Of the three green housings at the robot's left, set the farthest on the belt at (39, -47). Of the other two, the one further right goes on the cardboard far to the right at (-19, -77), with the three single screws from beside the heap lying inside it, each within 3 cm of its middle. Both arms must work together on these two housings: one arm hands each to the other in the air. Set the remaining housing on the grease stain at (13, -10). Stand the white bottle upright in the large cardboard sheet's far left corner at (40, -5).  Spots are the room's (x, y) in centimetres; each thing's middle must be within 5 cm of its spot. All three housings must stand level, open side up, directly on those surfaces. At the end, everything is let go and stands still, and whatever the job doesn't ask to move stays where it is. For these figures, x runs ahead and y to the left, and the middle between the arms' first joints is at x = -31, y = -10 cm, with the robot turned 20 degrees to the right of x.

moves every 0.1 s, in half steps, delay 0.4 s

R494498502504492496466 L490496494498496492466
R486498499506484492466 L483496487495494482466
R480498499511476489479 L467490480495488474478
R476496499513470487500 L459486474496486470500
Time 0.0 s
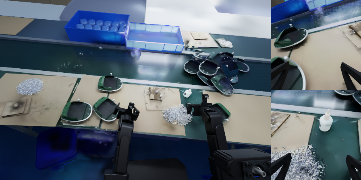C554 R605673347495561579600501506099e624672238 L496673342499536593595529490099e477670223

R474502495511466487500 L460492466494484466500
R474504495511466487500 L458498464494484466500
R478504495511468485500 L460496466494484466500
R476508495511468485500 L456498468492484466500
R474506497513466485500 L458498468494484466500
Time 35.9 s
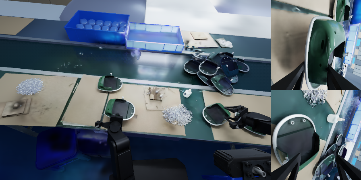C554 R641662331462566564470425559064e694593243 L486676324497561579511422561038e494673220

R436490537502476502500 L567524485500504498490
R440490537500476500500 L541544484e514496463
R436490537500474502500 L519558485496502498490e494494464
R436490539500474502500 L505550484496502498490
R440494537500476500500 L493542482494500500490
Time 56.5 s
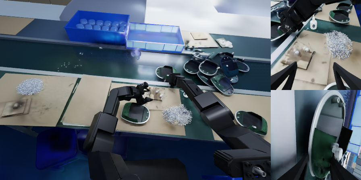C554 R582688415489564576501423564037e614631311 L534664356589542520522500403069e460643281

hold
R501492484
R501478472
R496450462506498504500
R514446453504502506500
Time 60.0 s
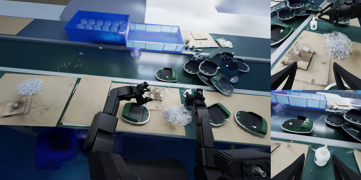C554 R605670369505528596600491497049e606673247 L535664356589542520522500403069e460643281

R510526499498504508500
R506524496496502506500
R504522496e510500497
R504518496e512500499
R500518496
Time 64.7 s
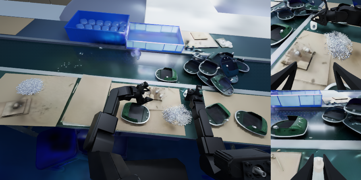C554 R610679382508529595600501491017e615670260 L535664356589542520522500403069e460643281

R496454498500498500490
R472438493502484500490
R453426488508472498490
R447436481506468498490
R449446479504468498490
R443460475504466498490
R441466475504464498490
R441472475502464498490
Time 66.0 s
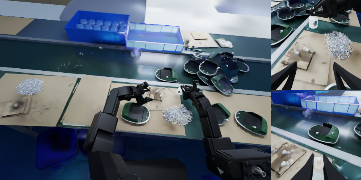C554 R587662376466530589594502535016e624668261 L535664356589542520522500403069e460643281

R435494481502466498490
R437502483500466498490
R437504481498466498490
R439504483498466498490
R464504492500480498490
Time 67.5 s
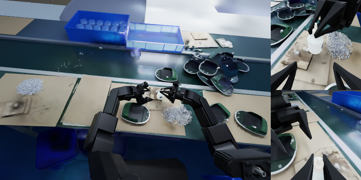C554 R548659362415529544546501589016e628660277 L535664356589542520522500403069e460643281

R482498495500492500490
R484498497500492502490
R488498499
R492498502
R494498498
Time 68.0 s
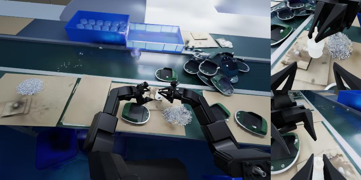C554 R545659361413530538540500591016e627658280 L535664356589542520522500403069e460643281

R494496498
R494496498
R494498498
R496498500
hold
hold
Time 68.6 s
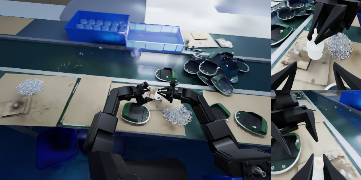C554 R544659361412530536538500592016e627657281 L535664356589542520522500403069e460643281

hold
L514508505
L530514508
L542520510
L542518508
L532518510
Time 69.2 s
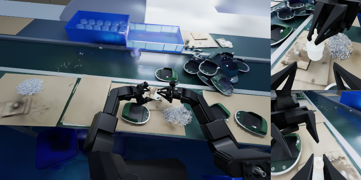C554 R544659361411530536538500593016e627658281 L535664356589541521522501403069e461644282

L518512509
L516510507
L516508509
L520506507
L520504507
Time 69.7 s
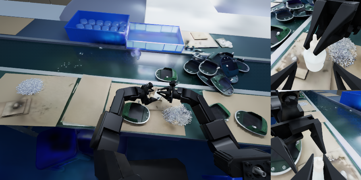C554 R544659361411530536538500593016e627657281 L543667358589540521523500403069e466646283

L516504507
L514506509
L514506509
L510502506
L506500504
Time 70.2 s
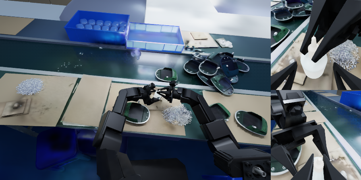C554 R544659361411530536538500593016e627657281 L546669359589540521523500403069e469646284

L502498504
L500498504
L502498504
L500498504
hold
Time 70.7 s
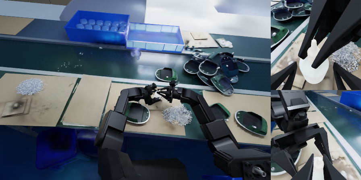C554 R544659361411530536538500593016e627657281 L548670359589540521523500403069e470646285

hold
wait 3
L500500500500500500460
L500500500500500500460
L500500500500500500472
L500500500500500500492
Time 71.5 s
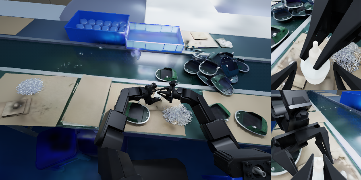C554 R544659361411530536538500593016e627657281 L548670360589541521523500403069e470646286

L500500500500500500494
L500500500500500500493
L500500500500500500493
hold
hold
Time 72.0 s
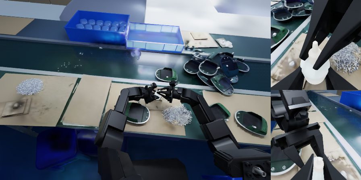C554 R544659361411530536538500593016e627657281 L548670360589541521523500403036e470646286

hold
L500500500500500500504
R500500498500500500521
R500500500500500500521 L500500500500500500490
R500500500500500500517
L500500500500500500504
hold
L500498500500500500490
hold
R514492495 L502498500500500500504
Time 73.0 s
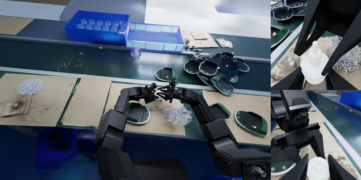C554 R544659361411530536538500593035e627657281 L548670360589541521523500403036e470646286

R527484489
R547480482498504496500 L502498500500500500490
R565474479498508494500
R563496483489516487486 L488498509500494500504
R547512484481520483486 L473498521500486500500
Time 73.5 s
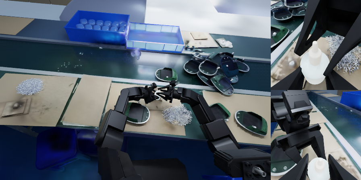C554 R543657360411529534536502593035e628658281 L548670360589541521523500403036e470646286

R525516485479522483492 L450498532500476498490
R519518489479522483500 L436500537500470498490
R512522491479520483500 L426502534500468498504
R504522492479520483500 L424514528498468500500
R506526492477522481500 L427518524496468500490
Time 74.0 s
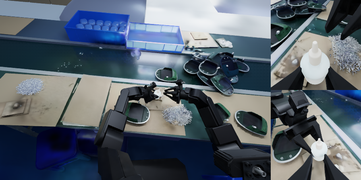C554 R555657357421545541550509586021e631659276 L546670364587541528531500405036e470646285

R506526490477522483500 L427514526498468500490
R504526490479520483500 L423514526498468500504
R504528490477520481500 L423518522498468500500
R503528490477520481500 L421520520498468500500
R502524494477520483500e487494517 L421522516498468500490
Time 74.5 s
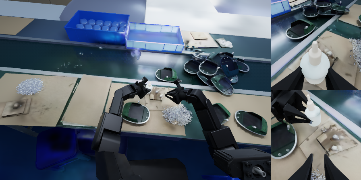C554 R559663357439566544568517571021e627662274 L531668375576540551556500417036e467648281

R504526494477520483500e495490522 L419522518498468502490
R508526498479520479500 L419522514498468502504
R512528501477522479500 L417524512498466502500
R504534496475520481500e490482534 L418526508498468500500
R504532498475520481500e542442572 L418528506498468500490
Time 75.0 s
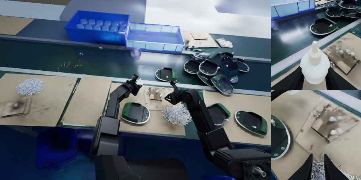C554 R560670355456581537582520554021e621662276 L516669383561540568575500433036e465650277

R512530499475520477500 L416530506498468502490
R538536506478520467500 L416534504496468500504
R528540501475520473500 L416536502496468500500
R526548497475518473500 L416542502496468500500
R532550500475520473500 L420548500494468500490
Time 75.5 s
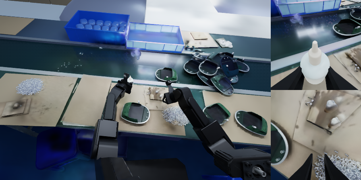C554 R558675353473593524593518533021e620656286 L499671389540539583590500457036e465652274

R540560500483516479500e500460532 L436564495492476500490
R546566502493510486500 L458574494494484500504
R538546498494506492500 L480576491494490500500
R526530493494506494500 L491570490494496498500
R514514495e511476515 L495554488496500500490
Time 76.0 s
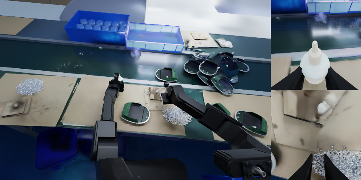C554 R561685353494600506599505515021e625637304 L479675394515538591599500483036e465653273

R512510497e513468519 L493546488494498502490
R520502505502498494500 L496528492496500502504
R517496511 L502516494
R510502503 L498510496498500500540
R506502500 L498508496498500500540
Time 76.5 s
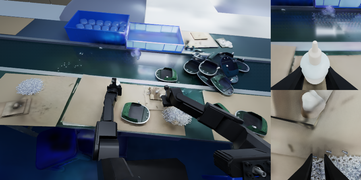C554 R564692351497600502599503512021e625635306 L476687393511540591599499488036e466653273

R504504498 L500508496498500500529
R502504498 L500508496498500500509
L498508496
L500506496
L498506498
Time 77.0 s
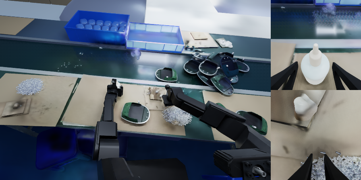C554 R566691352498600503599502512021e626633307 L476689393511540591599500488073e467653273

L500504498
L500504498
L499496486
L497490474
L494476460
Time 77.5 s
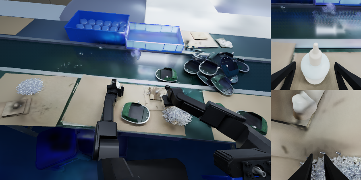C554 R566691352498600503599501512021e627633307 L476689392511541591599500488074e467654273

Re503472518 L487474445
Re503466520 L481468439
R510494508504498494500 L477460441
L481452449e489518439
R496502496 L486452455
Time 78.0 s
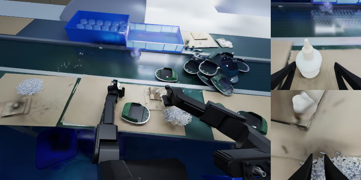C554 R566692352497600502599503511021e627632307 L478688388513542590599499486074e466656269

R496502496e501474514 L486458465
R498502496e501470516 L491464472
R508496504502498496500 L487470475
R502496506 L485474477
L487480479
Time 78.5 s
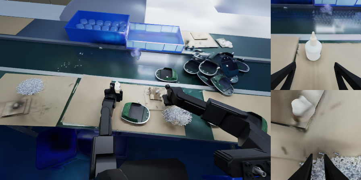C554 R566691352498600503599502511021e627628310 L476680377512542590599499487074e464660256

L487484481
Re499476512 L487484483
Re499474514 L485484483
R506496504 L487484481
L487490483
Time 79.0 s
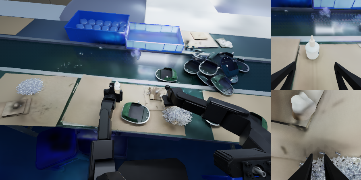C554 R566692352499600503599501512021e627626311 L476675373512541590599499487074e463661252

R498504496 L489494487
R498502496 L488498491
R500502496 L488498491
R500504496 L490500494
L494498498
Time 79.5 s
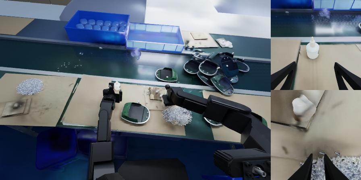C554 R566691353498600504599501511021e627623313 L475672371512541591599500487074e463661250

L498500500
hold
hold
hold
R506500502
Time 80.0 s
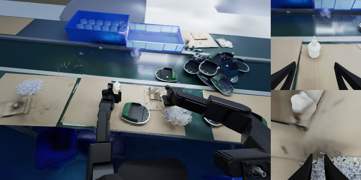C554 R566692352498600503599501511021e627623313 L474672370512541591599500487074e462661250

R512500505
R514500505
R510502504
R502504502
R500510502
R500514500e496496504
R500516498e494498504
R506516502
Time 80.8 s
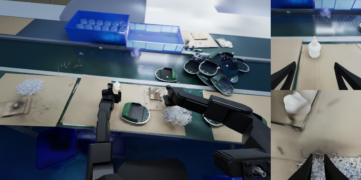C554 R568692353498600503599501511021e628623313 L474672370512541591599500487074e462661249

R502514506
R502516504
R502518502
R500500500500500500500
R500500500
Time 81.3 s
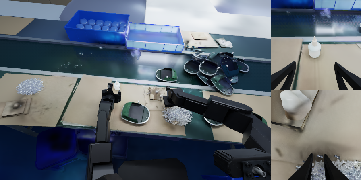C554 R568694353498600503599502512021e628622313 L474672370512541591599500487074e462661249

hold
R496504498
R498504498500500500485
R498504498500500500485
R498502500500498500494
hold
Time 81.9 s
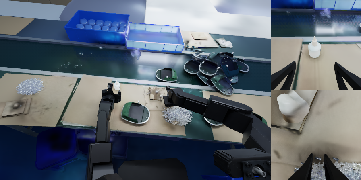C554 R568694353498600503599502512021e628622313 L474672370512541591599500487074e462661249

hold
hold
R500480506
R499458514
R523450525502506500500
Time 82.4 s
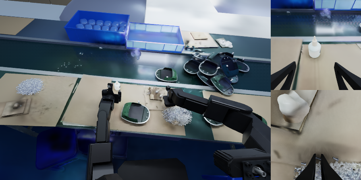C554 R568694353498600503599502512009e628622313 L474672370512541591599500487074e462661249

R546444536506508500500
R563456529504510500500
R575466528504512500500
R569470525504510502500
R563472523502510502500
R569472521502512500500
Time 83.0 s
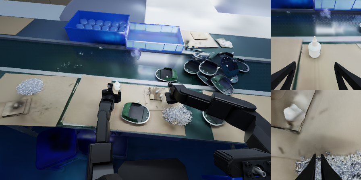C554 R573688356499600504600501509009e631618314 L474672370512541591599500487074e462661249

R571472522504512500500
R571472520504512502500
R572474512502510502500
R572474510504510502500e549470482
R570476508504510500500
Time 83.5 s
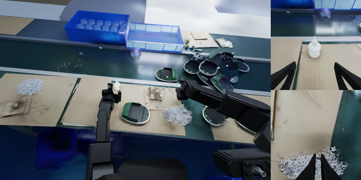C554 R590683362501600506600500500009e642614311 L474672370512541591599500487074e462661249

R576474506504510498500
R572482498502510500500
R570484496502510500500
R572482496504510500500
R570482494504510502500
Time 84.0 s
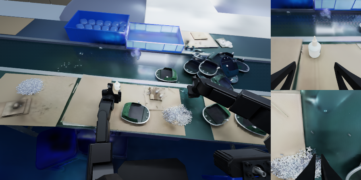C554 R609679364501600508599500489009e654608306 L474672370512541591599500487074e462661249

R571484492502512502500
R573488488502512500500
R571490484502510502500
R569490483502510502500
R571490482502512500500
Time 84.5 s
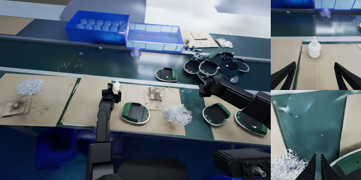C554 R626675364503599510598499481009e664605300 L474672370512541591599500487074e462661249

R569490477500512502500
R567490475500510502500
R570490471502512500500
R566490467502512500500
R562492465502510500500
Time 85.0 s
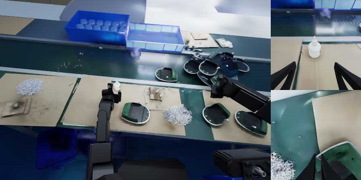C554 R644673361504599512596499471009e673602290 L474672370512541591599500487074e462661249

R562492463502510502500
R560492457502510502500
R560492457502510500500
R556492453502510500500e529492443
R554492453502510500500e527492443
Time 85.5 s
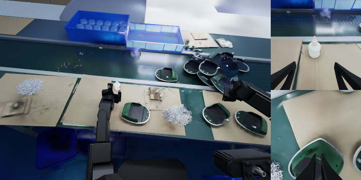C554 R661671354506599513592499462009e681599280 L474672370512541591599500487074e462661249

R552496453502510500500
R556496455504510500500
R554498453504508502500
R555502451500508500500
R556510453500506500500
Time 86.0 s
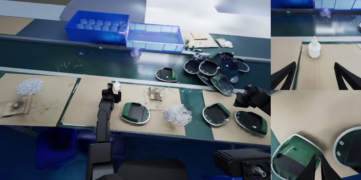C554 R675671344508599514589499454009e687596269 L474672370512541591599500487074e462661249

R552518457
R556524453498506500500
R564530453498508498500
R562534459
R552532461
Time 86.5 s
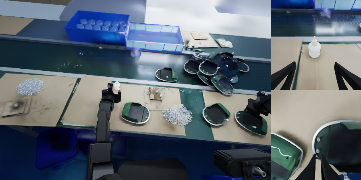C554 R688674333507598516587502450009e692591259 L474672370512541591599500487074e462661249

R537530472
R523530485
R511532489
R508528490
R498520496498502502514
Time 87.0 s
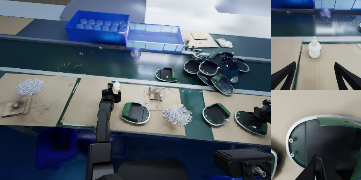C554 R698681326508598516586501448009e693590255 L474672370512541591599500487074e462661249

R496512498498500502514
R498506496498500502510
R500504496
R500504496
R500504498
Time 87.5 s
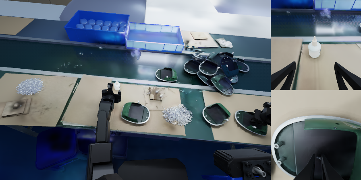C554 R701685324510598516585500447020e693591255 L474672370512541591599500487074e462661249

R494482500
R488460501
R465444510
R445434519
R431440525506494502500
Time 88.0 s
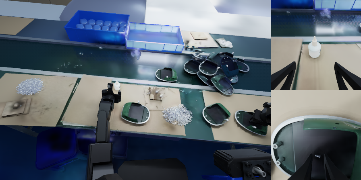C554 R702685324510598515585500447021e693591255 L474672370512541591599500487074e462661249

R425448526506494502500
R425456526504492500500
R420462528504488502500
R416472528504486502500e495524512
R411480528504484502500e493532518
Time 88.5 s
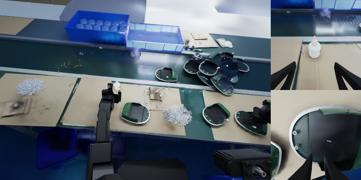C554 R692677324509599512584499445021e693589254 L474672370512541591599500487074e462661249

R407488525502484506500
R413494518500484502500
R417494520502484502500
R413490522502482504500
R417492520500484502500
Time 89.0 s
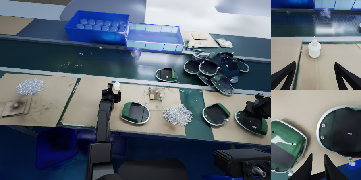C554 R677670329509599514587499450021e692592257 L474672370512541591599500487074e462661249

R417492522500484502500
R415496520500484502500
R417496520502484502500
R419496518502482502500
R419496518500484500500
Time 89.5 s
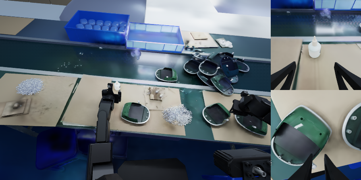C554 R657670332507599512592499461021e688599266 L474672370512541591599500487074e462661249

R419498518500484500500
R417498518502482502500
R421500514500484502500
R423500514500486502500
R421502518500484502500
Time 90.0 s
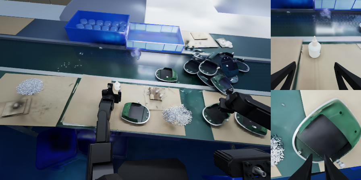C554 R639672336505599511596498471021e682604277 L474672370512541591599500487074e462661249

R425504518500484500500
R427504518502486500500
R431506519500488500500
R431508517500488500500
R433508521500488500500
